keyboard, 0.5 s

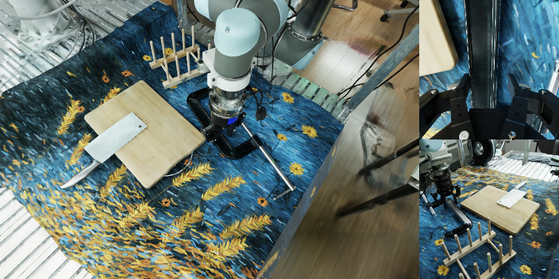R 59 638 367, 0 100 -1, 85 0 53, 57. Camera 655, 3 87 49, 100 -3 0

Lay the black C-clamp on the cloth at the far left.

> a10 w8 x5
